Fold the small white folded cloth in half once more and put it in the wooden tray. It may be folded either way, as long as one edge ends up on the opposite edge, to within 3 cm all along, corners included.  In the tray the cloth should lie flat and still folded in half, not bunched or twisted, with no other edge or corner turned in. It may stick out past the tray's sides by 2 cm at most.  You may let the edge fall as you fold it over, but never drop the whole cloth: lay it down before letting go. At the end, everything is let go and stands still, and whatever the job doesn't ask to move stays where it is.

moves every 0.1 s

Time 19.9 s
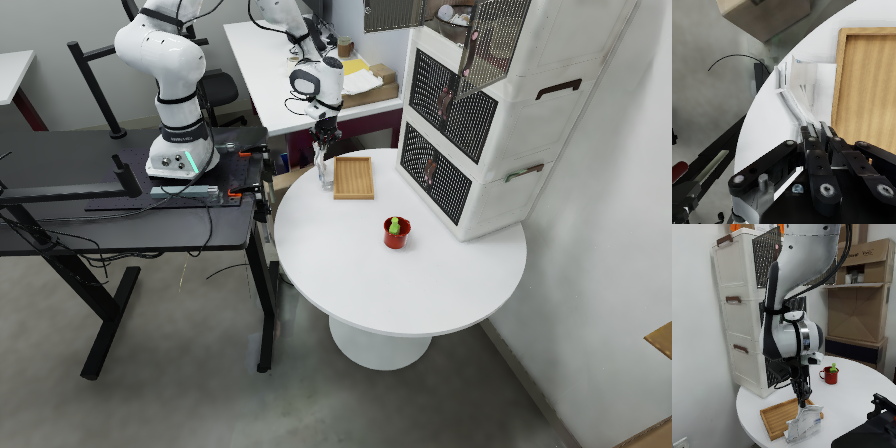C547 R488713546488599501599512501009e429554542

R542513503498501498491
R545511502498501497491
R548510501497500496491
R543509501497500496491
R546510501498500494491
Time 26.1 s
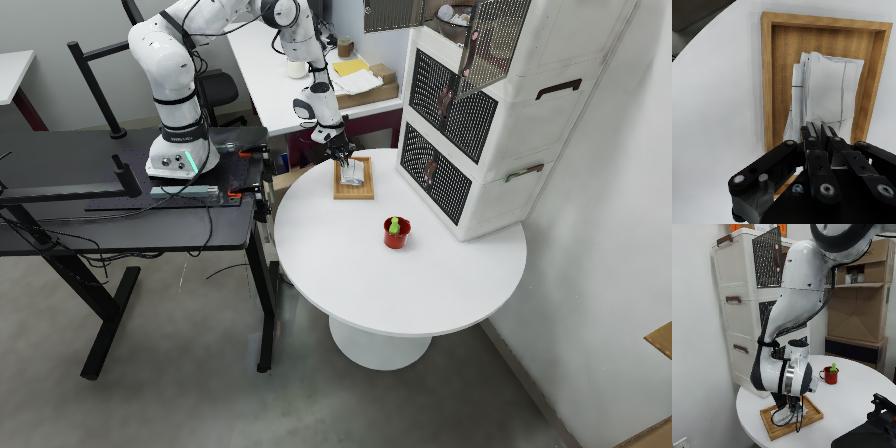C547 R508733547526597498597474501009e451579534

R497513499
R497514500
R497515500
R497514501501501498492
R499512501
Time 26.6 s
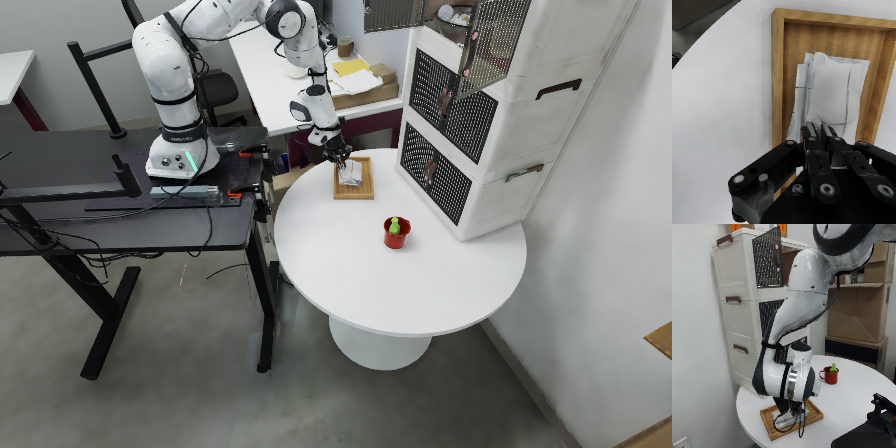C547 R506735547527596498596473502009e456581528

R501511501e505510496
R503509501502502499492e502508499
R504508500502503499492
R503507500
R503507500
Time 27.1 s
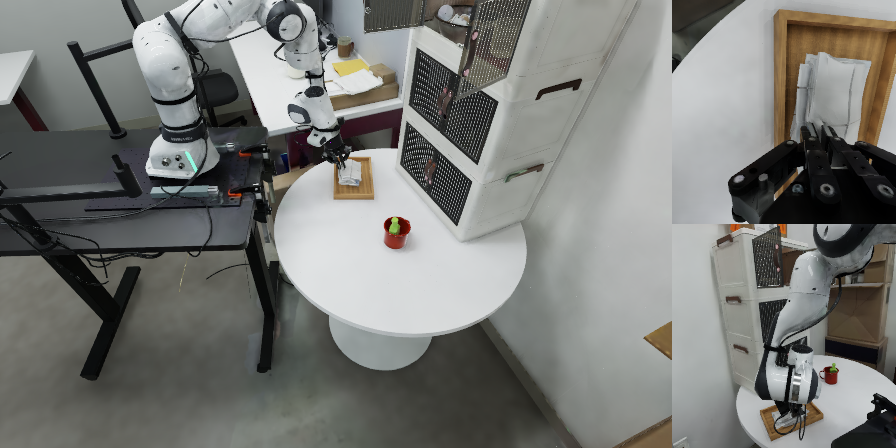C547 R506736547527596499596473501009e457582527

R503506499
R503506499
R502505499
R502504499
R502503499
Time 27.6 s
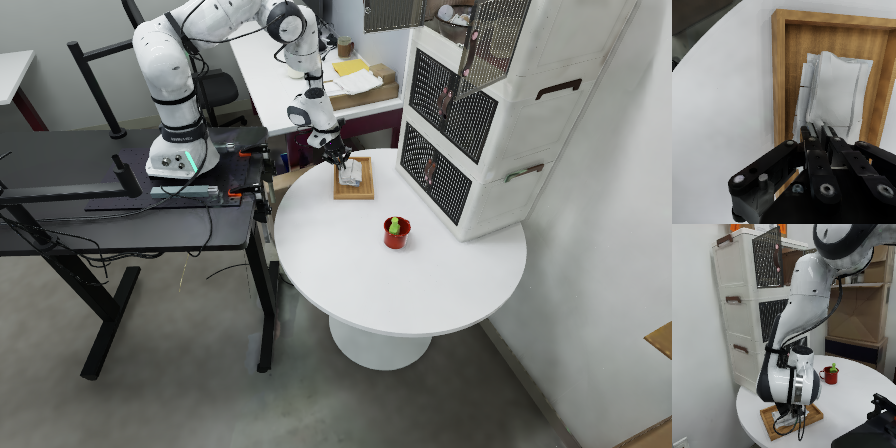C547 R506737547528596500596472499009e457583527

R502502500
R502502500500500499514
R501501500500500499507
R498498501500500500521
R497494502500500501513e495491505
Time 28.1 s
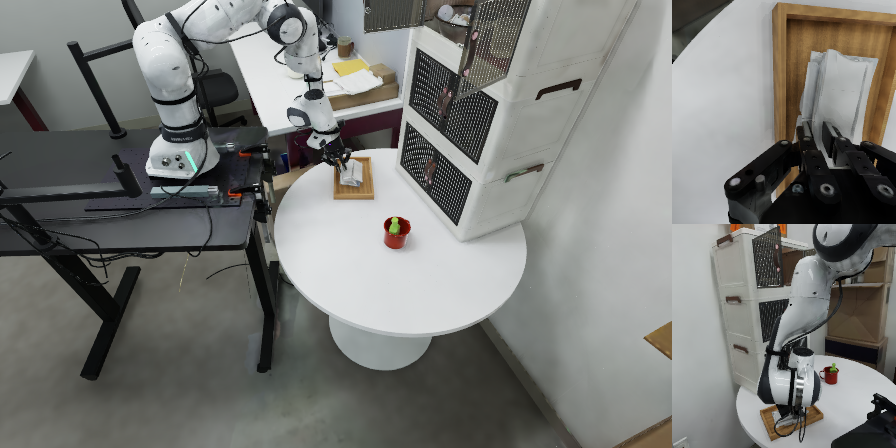C547 R506738546528596499596472499022e456583528

R493482502501500504520e488475510
R488471502501500506511
R484453501501499510511
R479436501501500512505
R476421501501500514506
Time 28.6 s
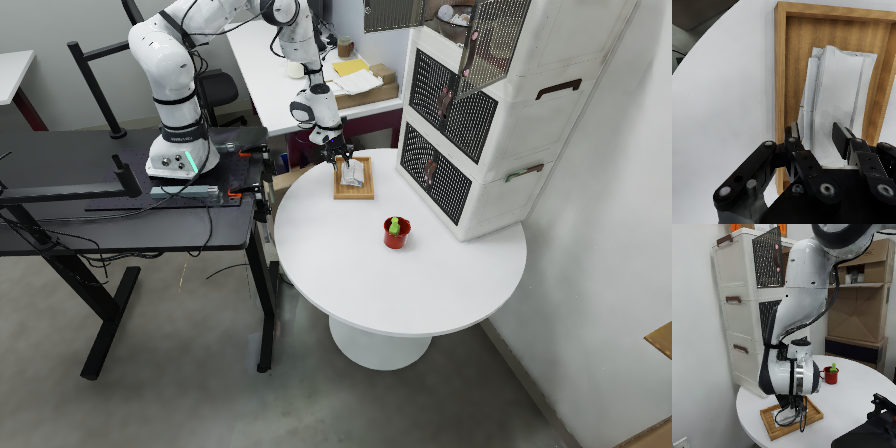C547 R506731545520598499598480501041e449575534

R476433504501501510500e439431528
R470433501501502511500
R470454498501502509500
R475470494501502508500
R480481496502501506500
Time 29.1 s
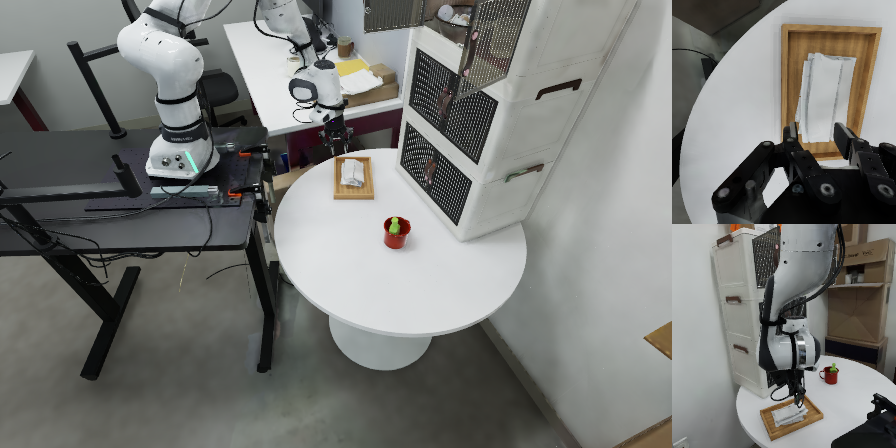C547 R502715546513599498599487500044e434559542

R483488498502501505500
R486489500502500504500
R487489502502500503500
R490488503
R493490503
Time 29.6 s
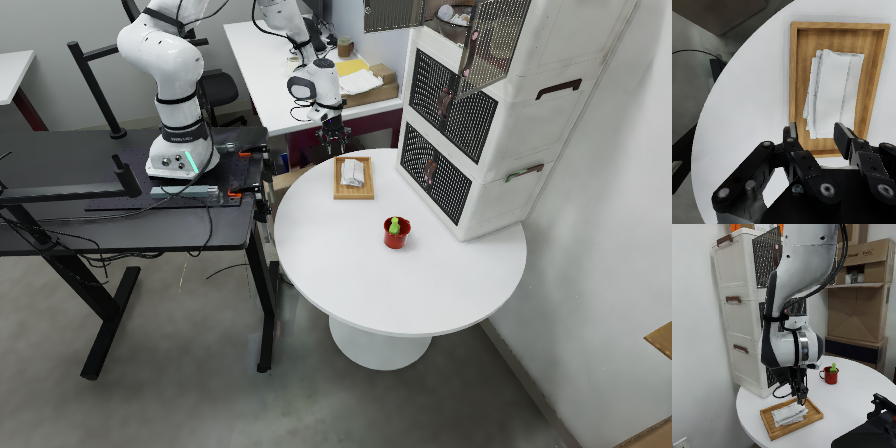C547 R499713545510600499600490499044e433556541

R496493503
R498497501
hold
R501503499
R502504499
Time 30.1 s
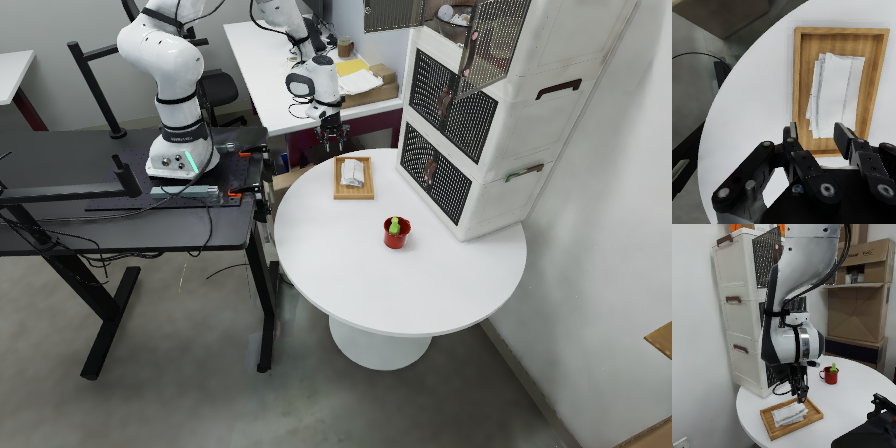C547 R498711545509600500600491500044e432554540

R503503500
R503503500
R503503500
R502503500
R502504500
R502503500
R503503501
R503502501
R503501502
R502500501
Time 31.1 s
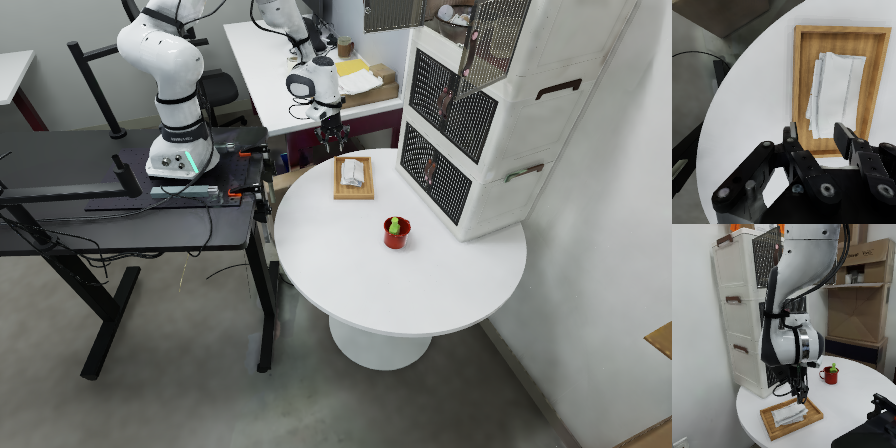C547 R498712545509600500600491500044e432555540

hold
hold
hold
hold
hold
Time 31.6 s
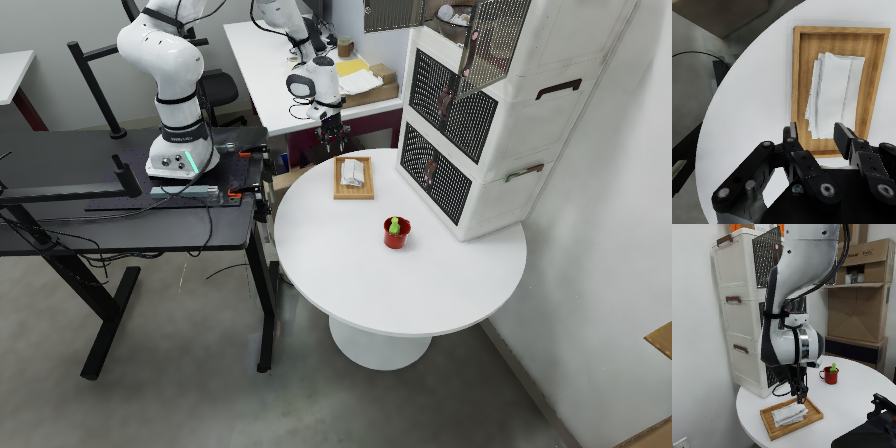C547 R498712545509600500600491500044e432555540

hold
hold
hold
hold
hold
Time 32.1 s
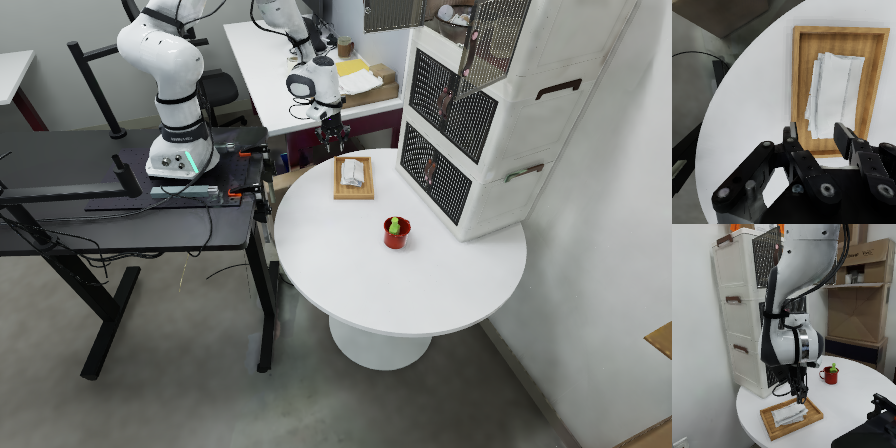C547 R498712545509600500600491500044e432555540

hold
hold
hold
hold
hold
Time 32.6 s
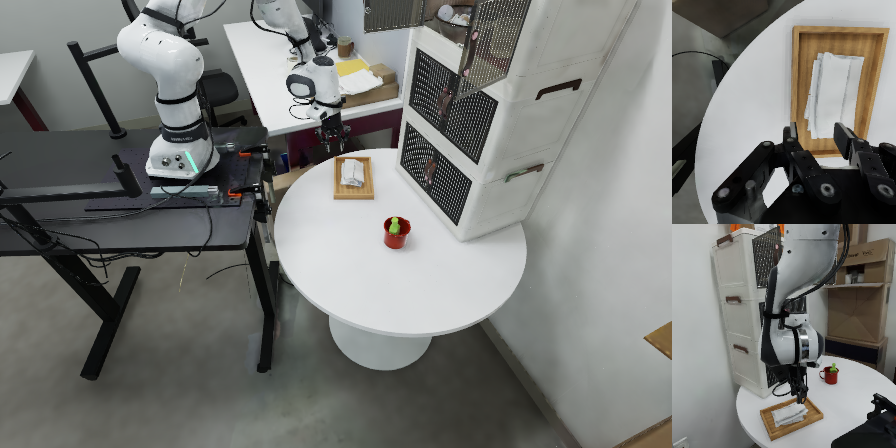C547 R498712545509600499600491500044e432555540

done
